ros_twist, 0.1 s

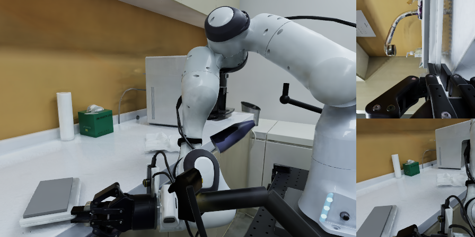R 443 411 21, 72 69 8, 2 9 -100, 15. Camera 39 634 319, 54 -81 -22, -83 -56 0

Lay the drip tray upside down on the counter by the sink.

twist: {linear: {x: 0.000, y: 0.000, z: 0.000}, angular: {x: 0.01, y: -0.01, z: -0.03}}
gripper: {position: 0.000}
